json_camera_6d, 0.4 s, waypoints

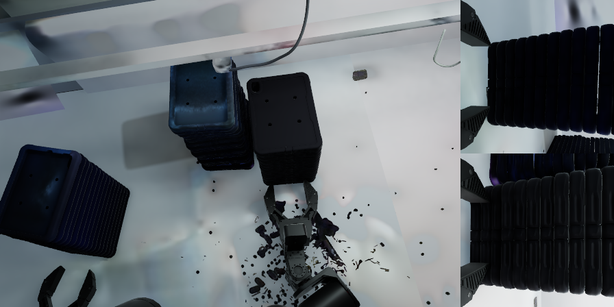R 161 82 958, -3 -80 59, 99 -9 -8, 83. L -416 315 939, 16 -75 64, 98 7 -16, 81. Camera 960, -12 -38 -92
{"right": {"position": [0.161, 0.082, 0.958], "rotation": [-0.122, -0.587, -0.800, 0.992, -0.093, -0.083], "gripper": 0.083}, "left": {"position": [-0.416, 0.315, 0.939], "rotation": [-0.073, -0.654, -0.753, 0.985, 0.073, -0.158], "gripper": 0.081}}

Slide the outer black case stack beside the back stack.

{"right": {"position": [0.160, 0.049, 0.971], "rotation": [-0.126, -0.591, -0.797, 0.992, -0.079, -0.098], "gripper": 0.081}, "left": {"position": [-0.416, 0.316, 0.939], "rotation": [-0.074, -0.653, -0.754, 0.985, 0.072, -0.159], "gripper": 0.080}}
